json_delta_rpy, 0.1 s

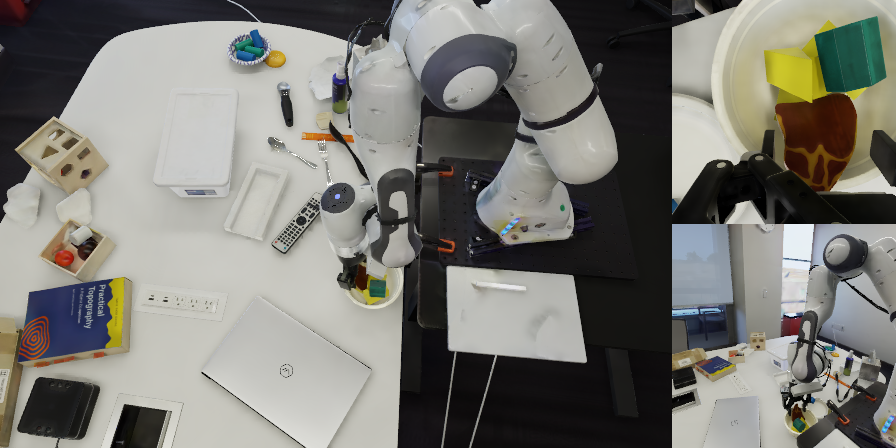R 337 146 62, -17 5 -98, 30 95 0, 71. Camera 357 577 1176, 4 -45 -89, -100 -10 1

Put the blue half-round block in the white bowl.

{"arm": {"position": {"x": 0.9, "y": -2.6, "z": 11.9}, "rotation": {"roll": 0.1, "pitch": 0.0, "yaw": 0.1}}}
